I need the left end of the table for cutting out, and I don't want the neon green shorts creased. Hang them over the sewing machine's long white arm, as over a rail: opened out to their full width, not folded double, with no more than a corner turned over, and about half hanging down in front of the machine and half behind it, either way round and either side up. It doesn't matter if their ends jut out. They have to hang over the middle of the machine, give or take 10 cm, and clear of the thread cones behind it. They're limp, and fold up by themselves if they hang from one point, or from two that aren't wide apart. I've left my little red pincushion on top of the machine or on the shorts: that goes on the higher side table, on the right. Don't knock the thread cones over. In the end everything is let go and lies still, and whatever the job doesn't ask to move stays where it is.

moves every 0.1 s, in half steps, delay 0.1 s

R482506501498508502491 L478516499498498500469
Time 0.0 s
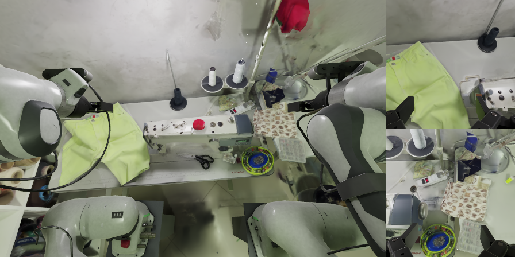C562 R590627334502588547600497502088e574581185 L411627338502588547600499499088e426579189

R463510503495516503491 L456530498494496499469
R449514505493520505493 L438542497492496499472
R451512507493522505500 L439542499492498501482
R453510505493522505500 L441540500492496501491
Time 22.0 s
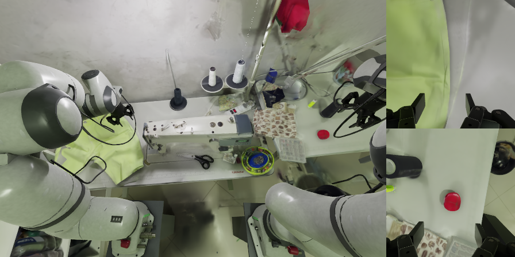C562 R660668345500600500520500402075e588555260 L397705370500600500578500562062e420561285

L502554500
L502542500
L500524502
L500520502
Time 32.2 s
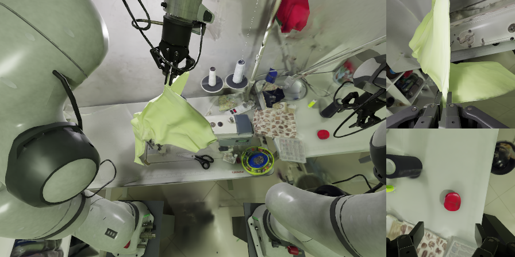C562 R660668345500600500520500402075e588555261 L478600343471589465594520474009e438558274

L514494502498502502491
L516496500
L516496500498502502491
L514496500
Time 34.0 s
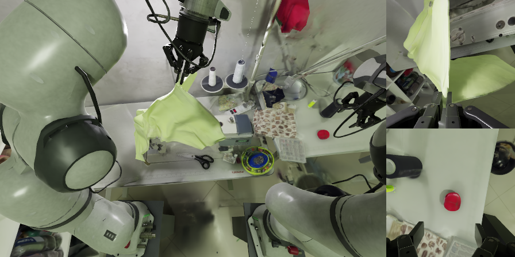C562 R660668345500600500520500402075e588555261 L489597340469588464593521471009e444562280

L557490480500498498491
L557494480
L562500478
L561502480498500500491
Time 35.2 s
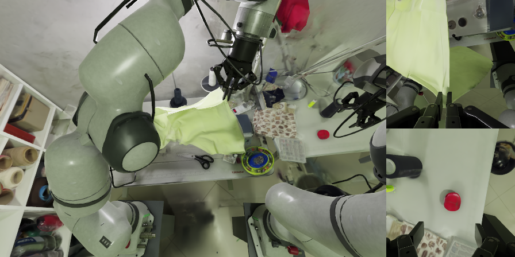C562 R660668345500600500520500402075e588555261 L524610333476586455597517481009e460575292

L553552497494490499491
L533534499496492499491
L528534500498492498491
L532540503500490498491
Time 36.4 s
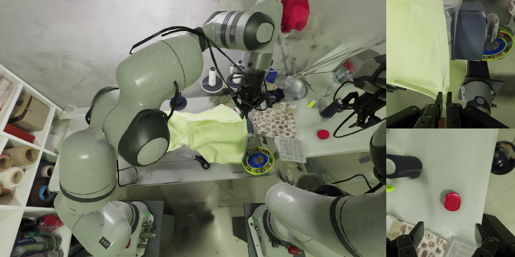C562 R660668345500600500520500402075e588555261 L545645336493585448599512507009e462580296

L510548528508482499491
L508544529510484499491
L502526512504492501491
L503520510504494501491
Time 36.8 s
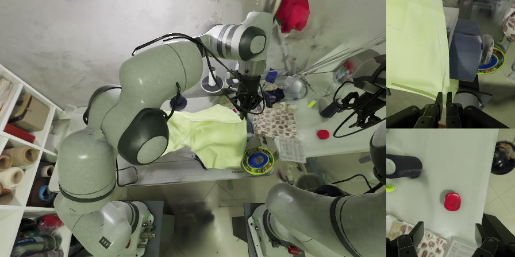C562 R660668345500600500520500402075e588555261 L547653341498587452598512517009e462580296

L504522515506494501491
L503528519506492501491
L502522514504494501491
L502516512504496501491
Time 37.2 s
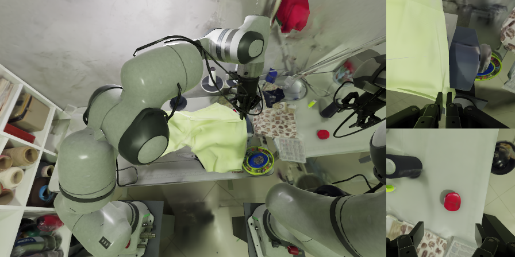C562 R660668345500600500520500402075e588555261 L547656344500589454597512522009e462580296

L503516510504496501491
L503518510
L501518510504496501491
L500516512
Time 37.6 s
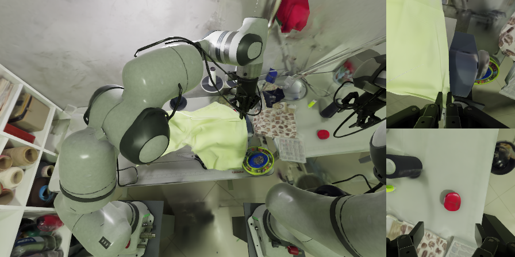C562 R660668345500600500520500402075e588555261 L548659346501589455596511525009e462580296

L501510508
L500506502
L500504502
L500504502
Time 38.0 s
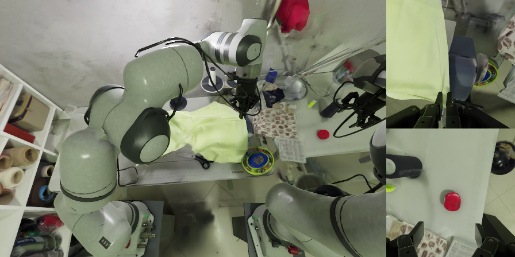C562 R660668345500600500520500402075e588555261 L548660347502590456596511526009e462580297

L500504502
L500504502
L500504502
hold
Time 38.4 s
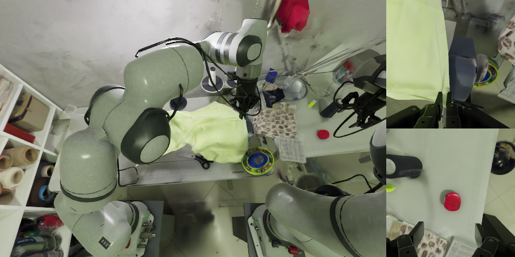C562 R660668345500600500520500402075e588555261 L548660347501590456596511526009e462580296

hold
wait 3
L498502500500498500536
L498500500500498500536
L498500498500498500534
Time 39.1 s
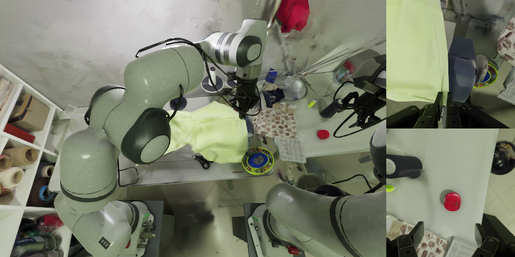C562 R660668345500600500520500402075e588555261 L548660347502590457596511526014e462580296

L497498495498500500525
L499500496498500500516
L498500498498500500508
hold
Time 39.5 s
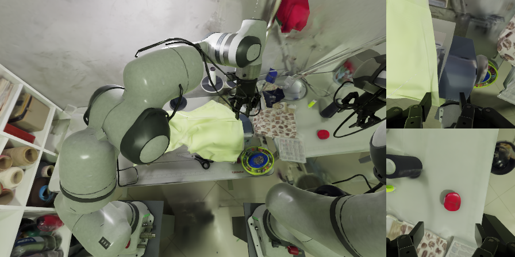C562 R660668345500600500520500402075e588555261 L548660347502590456596511526044e462580296

hold
hold
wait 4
L506476499504502499500
L511452495506504499500
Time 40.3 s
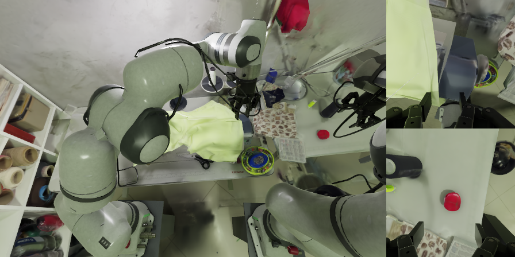C562 R660668345500600500520500402075e588555261 L548659347502590456596510526045e462579295

L507420491510506499500
L501408490512508500500
L471418488514510498500
L442432484512510498500
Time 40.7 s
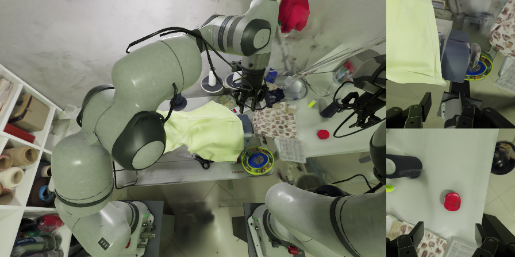C562 R660668345500600500520500402075e588555261 L548641345501593464598507520045e459574290

L428456482510508497500
L433466486510506497500
L447480488508506499500
L445476488508506499500
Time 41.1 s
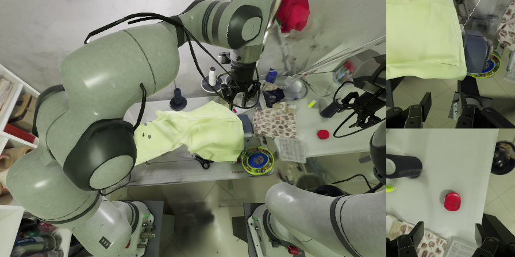C562 R660668345500600500520500402075e588555261 L536633341501595469599505516045e450564281

L441470490508506497500
L443470488510506497500
L443472486510506497500
L445476488508506499500
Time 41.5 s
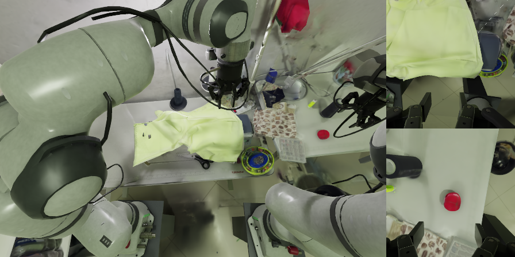C562 R660668345500600500520500402075e588555261 L524627339501597474599502512045e442558271

L447476490506504499500
L466484495
L477490495504502499500
L476492497506504499500
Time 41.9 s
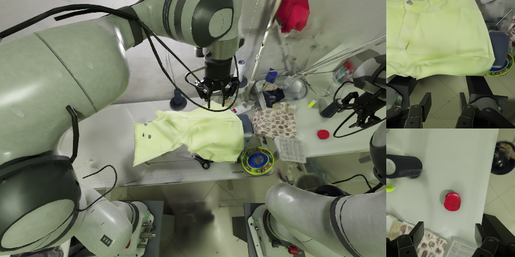C562 R660668345500600500520500402075e588555261 L516623337501597478600501509045e436555263

L470486496506502499500
L474486496504502499500
L482494499
L486496500
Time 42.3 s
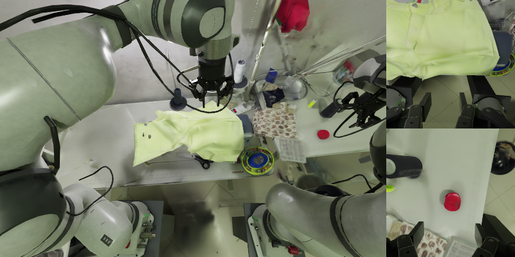C562 R660668345500600500520500402075e588555261 L511620336501598480600500507045e433554259

L486492496504502501500
L486490496
L484492498
L488496500
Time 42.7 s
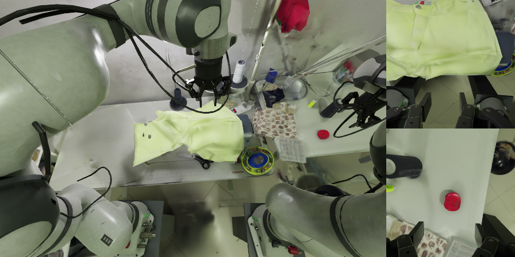C562 R660668345500600500520500402075e588555261 L509619335501598482600500506045e432553257

L492498503
hold
hold
hold
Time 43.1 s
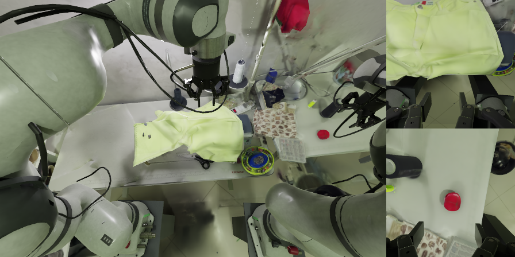C562 R660668345500600500520500402075e588555261 L508618335501598482600500506045e431553257

hold
hold
hold
hold
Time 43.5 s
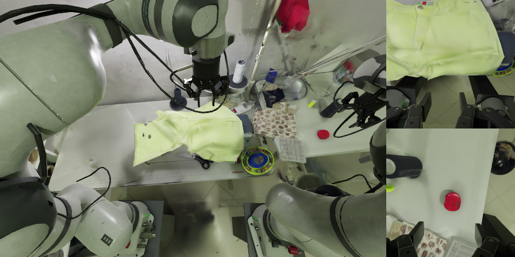C562 R660668345500600500520500402075e588555261 L507618335501598482600500506045e431553256

hold
hold
hold
hold
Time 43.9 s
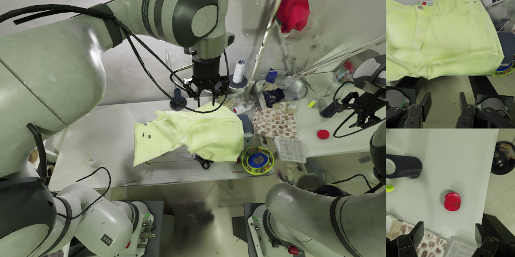C562 R660668345500600500520500402075e588555261 L507618335501598482600500506045e431553256

hold
hold
hold
hold
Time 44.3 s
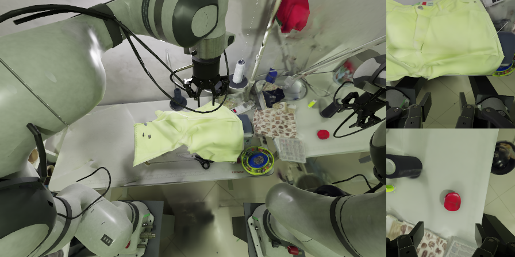C562 R660668345500600500520500402075e588555261 L507618335501598482600500506045e431553256

done
